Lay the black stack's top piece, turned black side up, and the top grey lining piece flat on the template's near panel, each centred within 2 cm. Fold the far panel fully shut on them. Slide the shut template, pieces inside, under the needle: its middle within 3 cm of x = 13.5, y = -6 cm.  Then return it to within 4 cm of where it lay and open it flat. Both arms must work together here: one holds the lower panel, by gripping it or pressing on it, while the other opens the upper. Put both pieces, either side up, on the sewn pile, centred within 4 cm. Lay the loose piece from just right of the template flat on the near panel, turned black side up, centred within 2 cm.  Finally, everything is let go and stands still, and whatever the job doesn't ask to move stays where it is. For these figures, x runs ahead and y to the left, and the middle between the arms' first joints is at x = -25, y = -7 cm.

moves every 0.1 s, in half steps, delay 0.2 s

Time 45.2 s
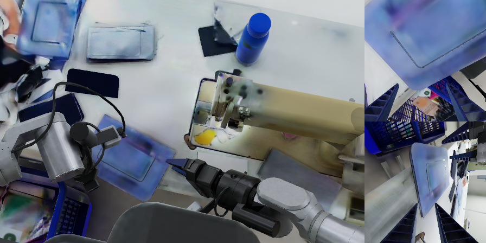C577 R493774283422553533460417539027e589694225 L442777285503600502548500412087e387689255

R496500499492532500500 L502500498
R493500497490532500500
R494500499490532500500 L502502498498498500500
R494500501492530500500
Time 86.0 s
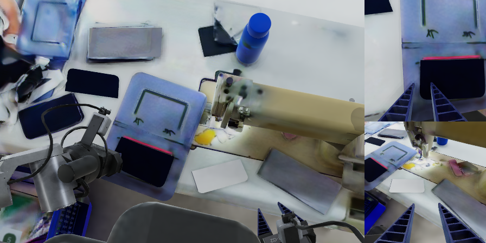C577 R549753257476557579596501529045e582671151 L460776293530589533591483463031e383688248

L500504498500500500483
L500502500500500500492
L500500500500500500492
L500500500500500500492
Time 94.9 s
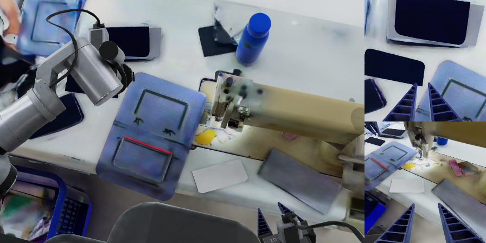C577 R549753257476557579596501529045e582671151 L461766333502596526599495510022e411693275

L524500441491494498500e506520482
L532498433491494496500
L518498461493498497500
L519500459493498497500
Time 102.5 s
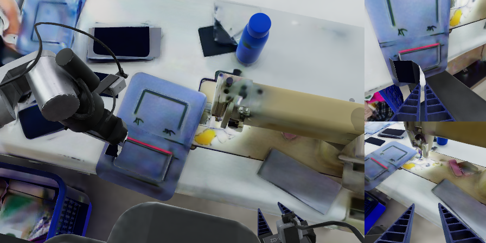C577 R549753257476557579596501529045e582671151 L469752292532593484584465459009e393677274

L549536473515504529492e596546527
L545540473515502531492
L540538479515504531492
L522524487508502519492
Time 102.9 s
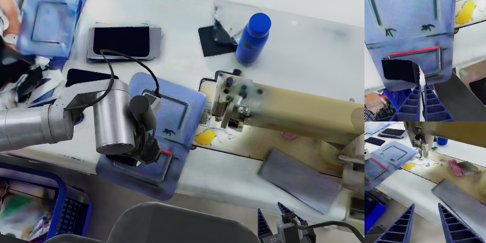C577 R549753257476557579596501529045e582671151 L479760287509600496589490455009e411685281

L517520492507500515492
L517524494510500518492e563492517
L522522489507502515492e566486518
L510516498507502513492
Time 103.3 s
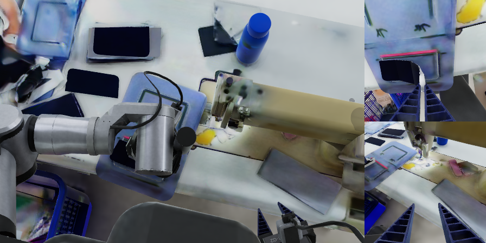C577 R549753257476557579596501529045e582671151 L485765283493600503589507455009e427689283

L509514496504500509492
L508512498504500507492
L506512499503500505492e527484510
L506510499503500505492e526478515
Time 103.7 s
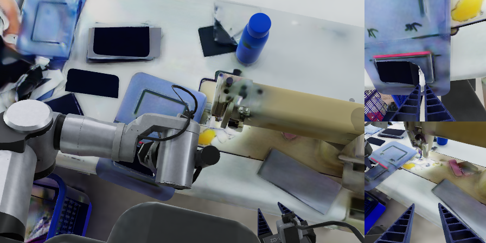C577 R549753257476557579596501529045e582671151 L488769282485599507588516455009e437688285

L504508501503500505492
L505510497503500503492
L506510499503500503492
L504506499e520486508
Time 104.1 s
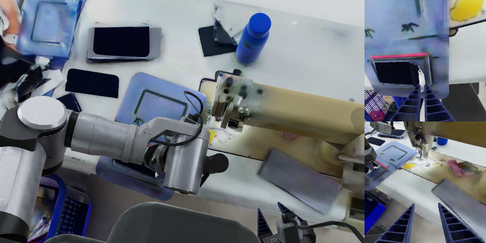C577 R549753257476557579596501529045e582671151 L489771281482598509587521455009e442686286

Le512482510
L497498505
L498500502
hold
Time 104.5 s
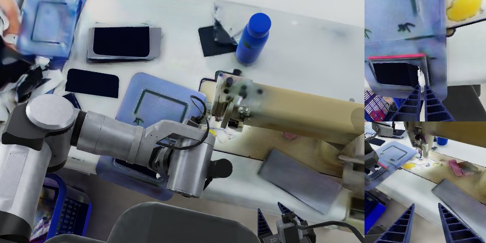C577 R549753257476557579596501529045e582671151 L490772281481598510587522455009e444685286

hold
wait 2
L500494500500500502540
L500486500500500502540
L492474502501500496540
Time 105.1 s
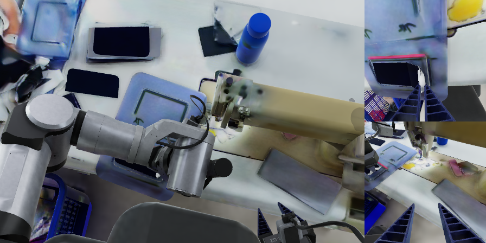C577 R549753257476557579596501529045e582671151 L490772281480597510587522455013e444685287

L485466505502500491521
L466466512506498482508e425462523
L454468513508496474500e393460518
L440472516510498471500
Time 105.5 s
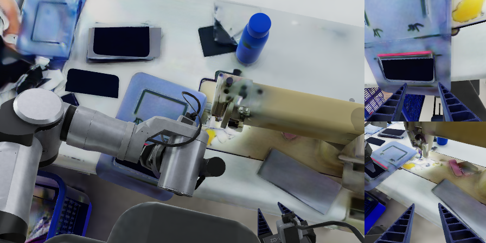C577 R549753257476557579596501529045e582671151 L487767282485598512588519456058e437682288

L441476511508498470500
L464484504504498481500
L464484504504498481500
L452478513508498472500
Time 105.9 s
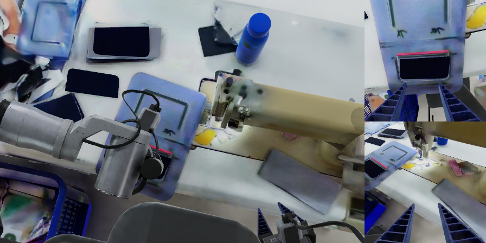C577 R549753257476557579596501529045e582671151 L476762286504598518591504459059e413673288

L457486508507498484500
L466488504505498485500
L465484510505498478500
L455486510504496483500
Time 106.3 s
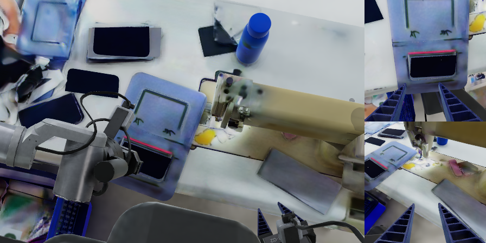C577 R549753257476557579596501529045e582671151 L468758288518596523592492461059e396667281

L478490503504500489500e461482466
L480494504503500493500e471486470
L482492504504498489500
L479492507504498491500
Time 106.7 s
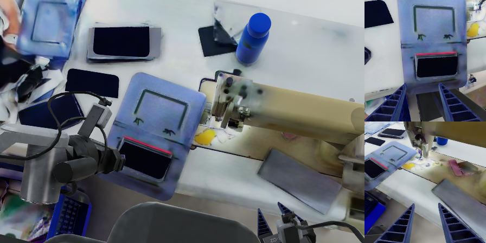C577 R549753257476557579596501529045e582671151 L461756290528592525591483461059e384659273

L484494502503498493500
L487494505503500495500
L488496503501500494500
L489496505
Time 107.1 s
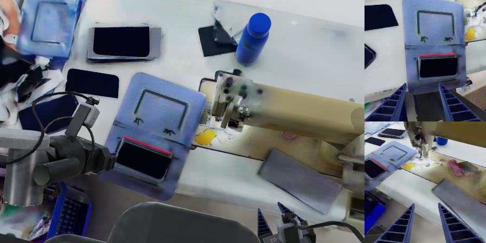C577 R549753257476557579596501529045e582671151 L458754291534590528590478462059e379655268

L487496505503500497500
L491496504503500495500
L492498502
L497500503
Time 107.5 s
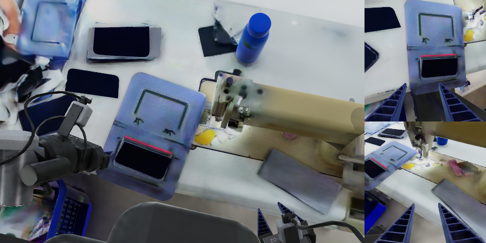C577 R549753257476557579596501529045e582671151 L456753291537588529589475461059e377652265

hold
hold
hold
hold
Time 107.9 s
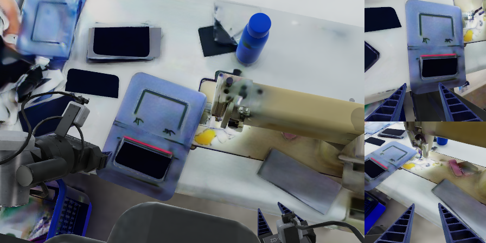C577 R549753257476557579596501529045e582671151 L455753291538588529589475462059e377651264

hold
hold
hold
hold
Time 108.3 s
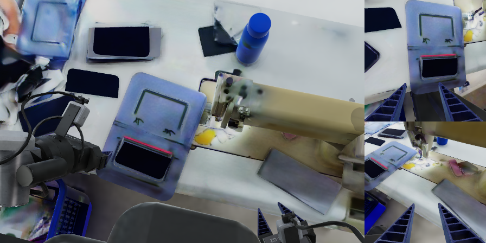C577 R549753257476557579596501529045e582671151 L455753292538588529589475462059e377651264

hold
hold
hold
hold
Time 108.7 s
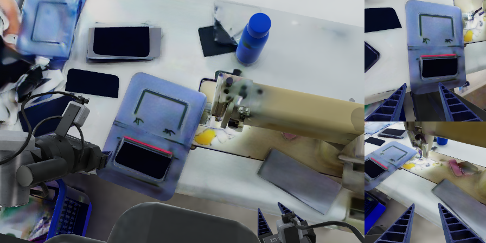C577 R549753257476557579596501529045e582671151 L455753292538588529589475462059e377651264

hold
hold
hold
hold
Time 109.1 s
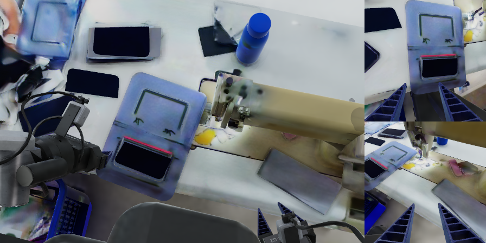C577 R549753257476557579596501529045e582671151 L455753292538588529589475462059e377651264

done
